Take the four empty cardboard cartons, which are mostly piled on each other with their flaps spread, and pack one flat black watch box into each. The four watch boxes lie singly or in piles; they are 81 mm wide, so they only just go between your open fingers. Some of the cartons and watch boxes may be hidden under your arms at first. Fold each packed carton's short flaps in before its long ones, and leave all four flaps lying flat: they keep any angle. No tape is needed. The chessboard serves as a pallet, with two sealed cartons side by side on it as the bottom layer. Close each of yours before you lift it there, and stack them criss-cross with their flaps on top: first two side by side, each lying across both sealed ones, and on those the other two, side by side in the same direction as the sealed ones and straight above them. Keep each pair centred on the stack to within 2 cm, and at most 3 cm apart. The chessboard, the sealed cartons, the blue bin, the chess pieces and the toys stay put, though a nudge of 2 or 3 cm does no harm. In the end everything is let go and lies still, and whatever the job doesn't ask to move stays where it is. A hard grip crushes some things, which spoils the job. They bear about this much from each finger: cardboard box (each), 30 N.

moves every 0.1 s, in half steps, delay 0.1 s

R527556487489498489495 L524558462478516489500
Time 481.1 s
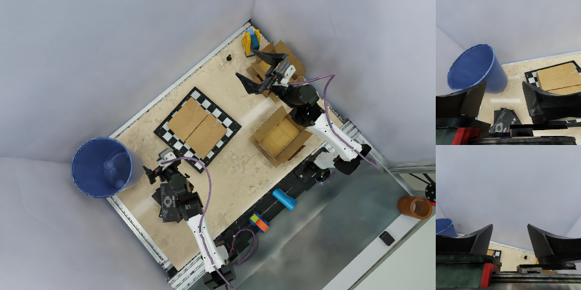C584 R519705342421472554558492581087 L435761267429526565570532564086

R553614474479498477495 L548614424459534479500
R586644457462500459492 L561650380437544468500
R610622447455504450495 L562640355431548464500
R615586438454504449492 L555614358434548465500
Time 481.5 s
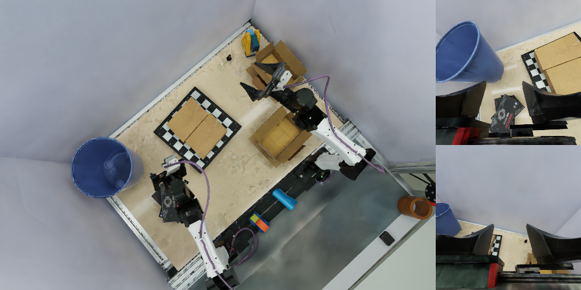C584 R525724339418492557557494582080 L440777256441546566581535548086

R611594437451504446495 L556614361434548465500
R609606438446504442492 L552620366434546465500
R611612439445504439495 L546618368436544466500
R618612435444504437492 L535598387452536474500
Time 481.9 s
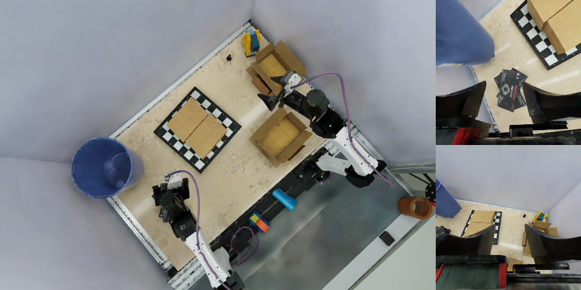C584 R540737332422526557559498581072 L445792236462573556592532522086

R625608429442504434495 L523580404464526481500
R635608427441506431491 L513556434482514491500
R639612426439506426494 L503530460496506500500
R642626430435506420495 L502508479501502503500
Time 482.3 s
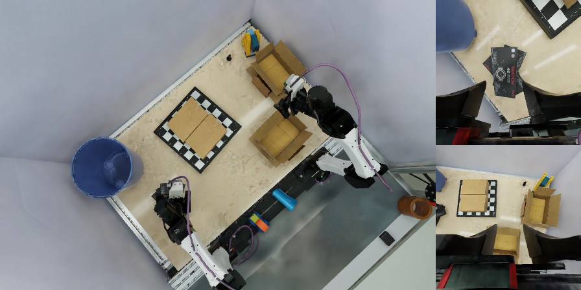C584 R558753324438562549563501578063 L447804222474586545597525508086

R646630431432508417500 L499496491
R640624442436506423500 L494490498
R632614449441506427500 L496492500
R607606463458502449500 L496492499
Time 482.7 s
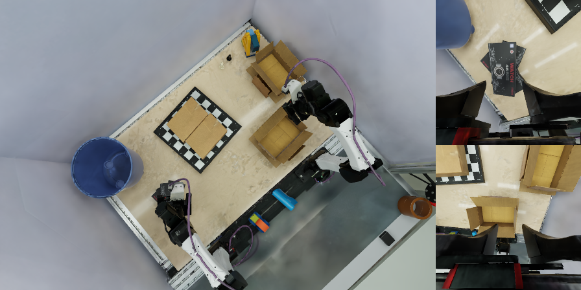C584 R576772317469591526567502574061 L448806221474586544597525507086

R585596476474500468500 L496492499
R563568478487500484500 L496492500
R545538479496502494500 L496494499
R523506490
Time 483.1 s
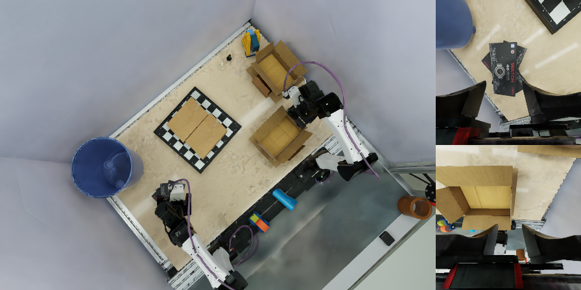C584 R589788312488599507570504572061 L447805221474585545596526507086

R512496496506500502500
R506496502
R506498502
R506498502
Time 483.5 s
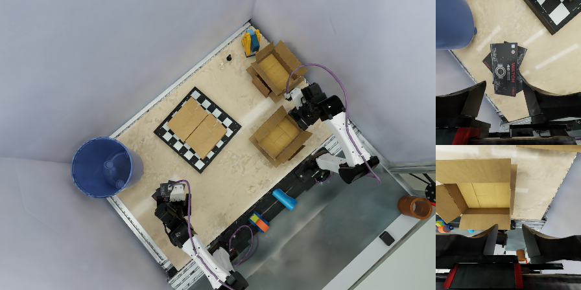C584 R590789311487599508570503571061 L447805220473585546596526507086

R506498500
R504496500
R503496499
hold
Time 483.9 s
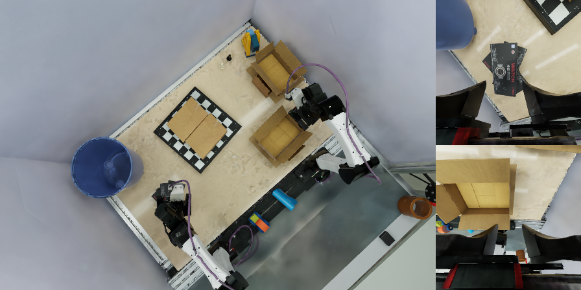C584 R591789311487599509570503571061 L447805220474585546596526507086

hold
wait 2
R494526515507500503500 L487518510503498503500
R486550529512502507500 L477536521508498507500
R486572531512502507500 L477558519507498505500
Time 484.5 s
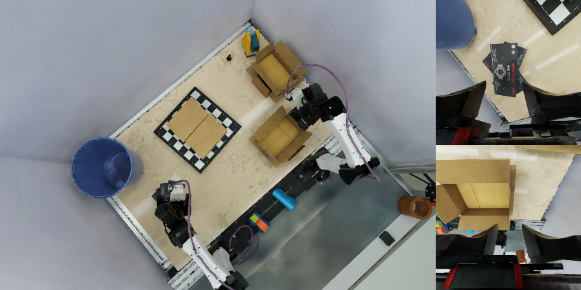C584 R591790311487599510570502572061 L447806221473584547596527507086

R486576531510502506500 L480568513503498503500
R486574531510502506495 L486552509500500500500
R487574527509504504495 L493534506500500500500
R489572522507504503491 L491512507500502500500
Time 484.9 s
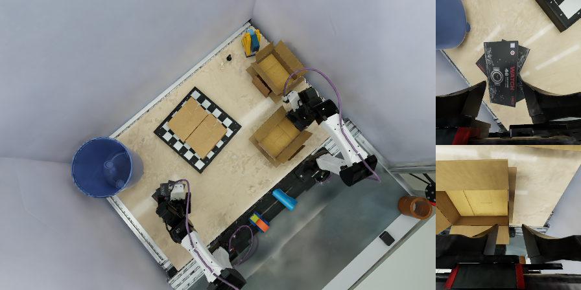C584 R590803312486599510570502571058 L446815221473584546596526508086

R491572516506504502494 L491506505
R495558507502502501491 L486504503
R496542500500502500495 L479504504
R496520500498502499492 L474502505
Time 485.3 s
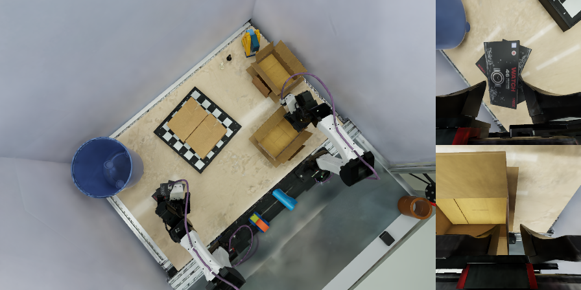C584 R591813312486599511570502571048 L445817221473585546596526508086

R498508499498502499495 L469496507
R499504497498502499492 L472492510503504499500
R499504497496502499495 L478490511502506494500
R499504497496502499494 L489496511503506486500
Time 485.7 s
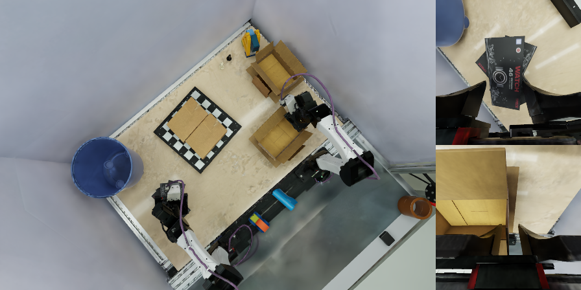C584 R591814312486598511570502571040 L442818220475585545597525508086

R499504497 L494500509503504477500
R499504497498502499494 L495502507502504473500
R499504497 L495502507502504473500
R499504497498502499495 L496502505502504473500
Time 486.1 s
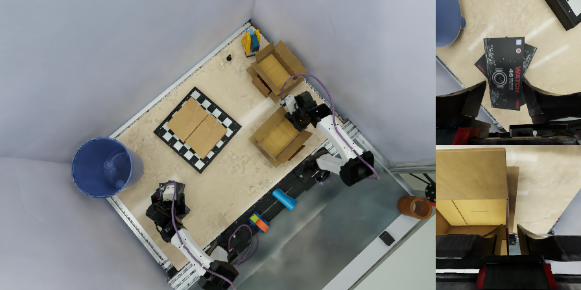C584 R591814312486598511570502571034 L440819220483587547599515508086

R499504497 L499502504502504473500
R499504497 L494502504502502473500
R498504499 L490502504501500475500
L487500506501500487500
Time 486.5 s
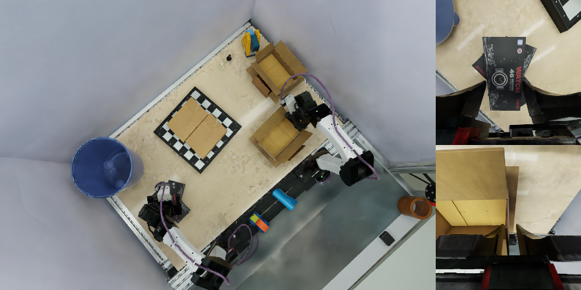C584 R591815312487599510571502571031 L439820220494588548600503508086

L486498503499500497500
L490496503
L492496503
L492496503
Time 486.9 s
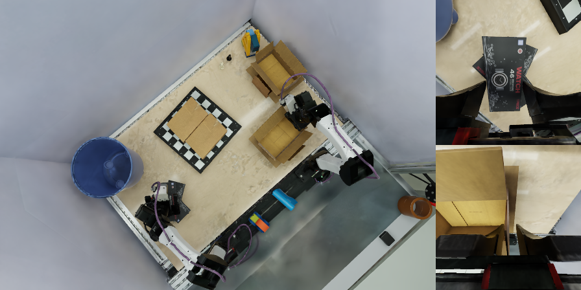C584 R591815312487599510571502570031 L438821220496588548600499509086

L492496503
L492496503
L492496503
R500500500500500500492 L492496503
R500500500500500500492 L492496503
R500500500500500500484 L496498500
R500500500500500500485
R500500500500500500487
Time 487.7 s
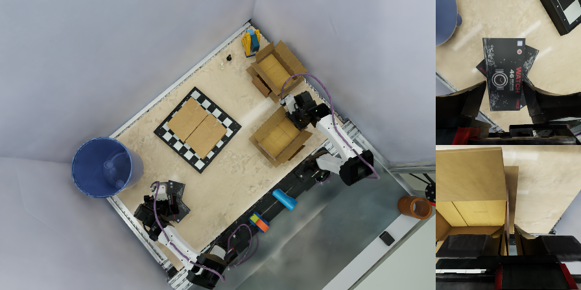C584 R591815312487599510571502570017 L437820221495587548600500509086

R500500500500500500491
R500500500500500500493
hold
hold
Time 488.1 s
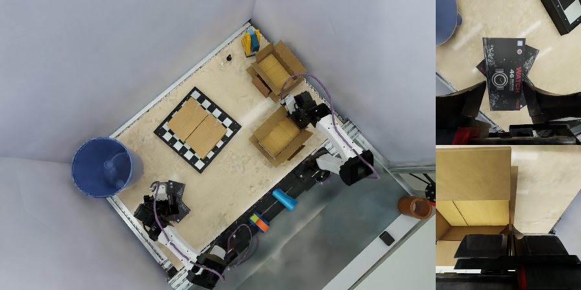C584 R591815312487599510571502570002 L437820221495588548600500509086

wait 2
R501498496498500499499
R503496493
R505488487494500498499 L502500501501500498492
R509478482493500497499 L502500501501500498492
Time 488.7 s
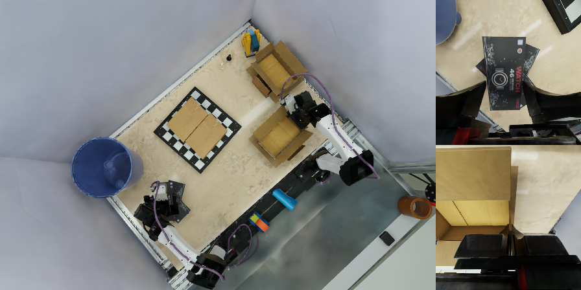C584 R591815312487599510571502570002 L437820220495588547600500509085

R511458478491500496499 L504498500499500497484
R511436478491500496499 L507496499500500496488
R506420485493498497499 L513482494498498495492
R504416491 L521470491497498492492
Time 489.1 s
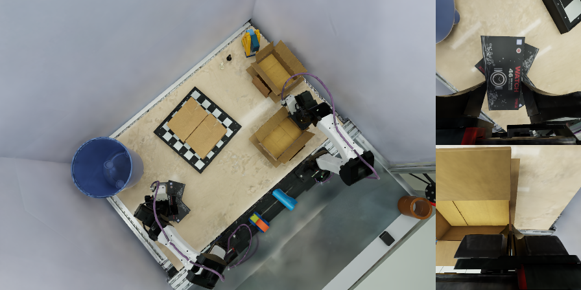C584 R592811311489599507571503570002 L437820220497588547600499509080

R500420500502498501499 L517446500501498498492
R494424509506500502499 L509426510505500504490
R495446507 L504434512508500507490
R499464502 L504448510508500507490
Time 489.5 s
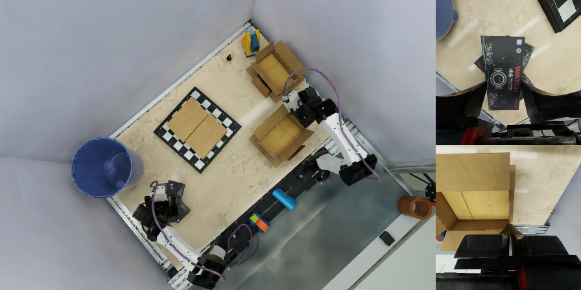C584 R591800312487599510571502570002 L438815219498589545600497509080

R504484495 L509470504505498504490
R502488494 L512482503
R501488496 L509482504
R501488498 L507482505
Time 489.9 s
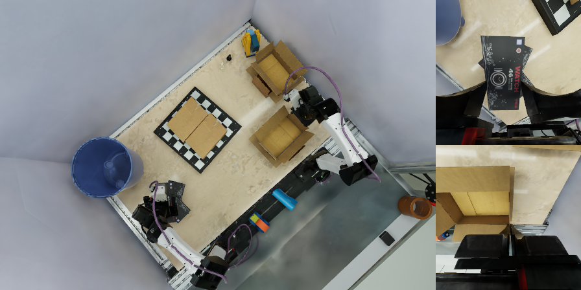C584 R591798313487599510572502570002 L438813220497589546600499509080

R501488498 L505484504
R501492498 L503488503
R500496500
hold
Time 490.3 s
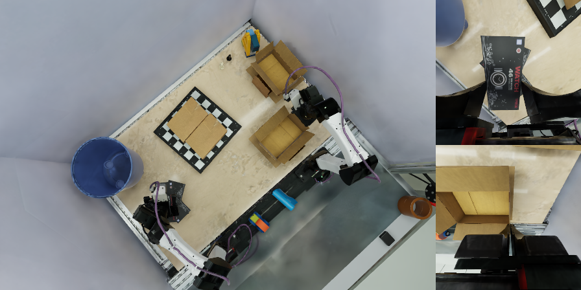C584 R591797312488599510572502570002 L439810220495588548600500510080

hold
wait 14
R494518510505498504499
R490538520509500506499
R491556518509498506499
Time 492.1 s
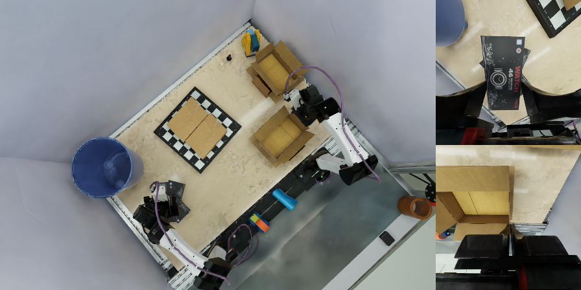C584 R591798313488599510572502570002 L439810220495588548600500510080

R492566510505498504499
R490562498
R484562487492498510499
R485548479490498509499
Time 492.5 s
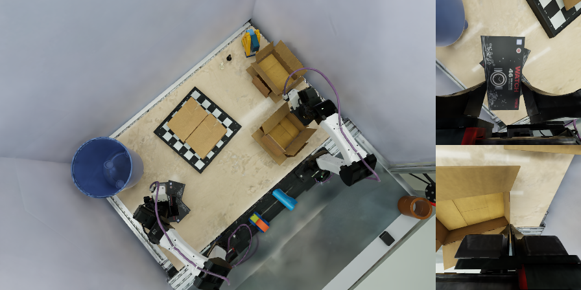C584 R592804316491598516572496570002 L439810220495588548600500510080

R489534478489500506499
R491524479491500505499
R493518480490500504499
R491520486493500506529
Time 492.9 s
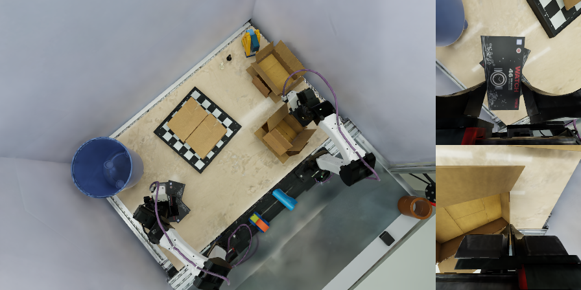C584 R592807315489598514572498570002 L439810220495588548600500510080

R488522491495498507529
R488536493495498507538
R490548498498500506516
R494552493497500503513
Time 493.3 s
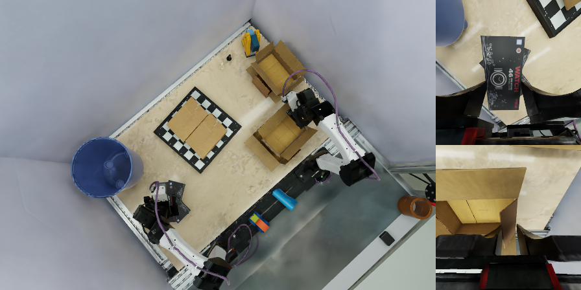C584 R591809314488598513572500570038 L439810220495588548600500510080

R497546492
R497530490497500501500
R497518490
R497512490497500501493
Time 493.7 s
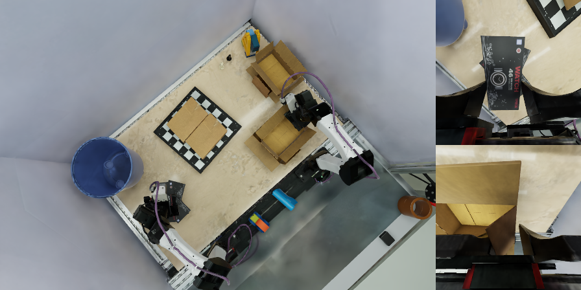C584 R591813313488599511572501570045 L439810220495588548600500510080

R497512490497500501493
R497512490497500501494
R497512490
R497512490
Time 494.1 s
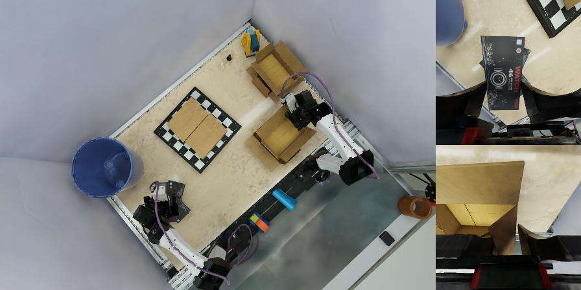C584 R591814313488599511572501570039 L439810220495588548600500510080

R497512490
R497510492
R498508495
R496502499
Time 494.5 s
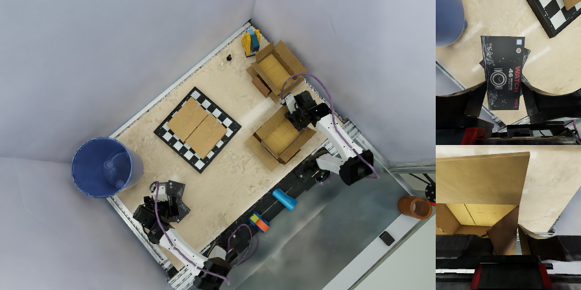C584 R591815312489599510572501570039 L439810220495588548600500510080

hold
hold
R498500499499498502493
R500500500499498502493
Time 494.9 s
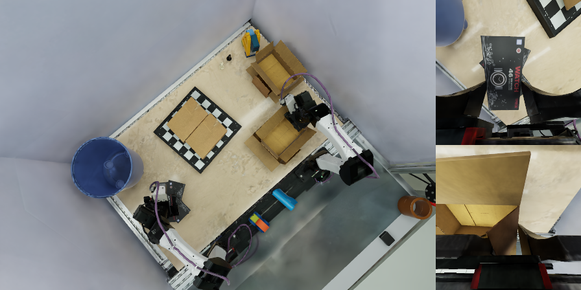C584 R591815312488599510572502570038 L439810220495588548600500510080

R500500500500498500495
hold
hold
hold
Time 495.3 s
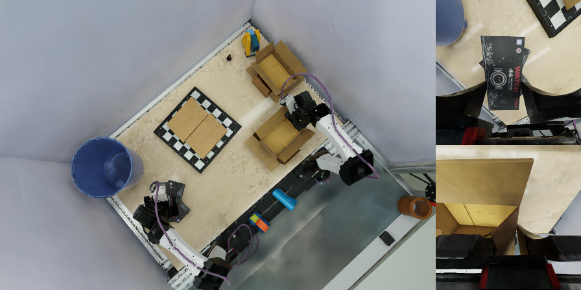C584 R591815312487599510572502570033 L439810220495588548600500510080

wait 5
R502500501500500500495
R502500501500500500495
hold
hold
hold
